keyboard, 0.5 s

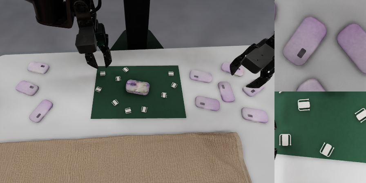R -144 519 390, 2 99 -13, -99 0 -11, 29. L 379 515 321, 0 100 0, -60 0 80, 60. Camera 559, 0 88 47, 100 1 0

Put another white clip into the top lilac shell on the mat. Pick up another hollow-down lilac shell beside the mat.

L> d41 f6 w2 q5
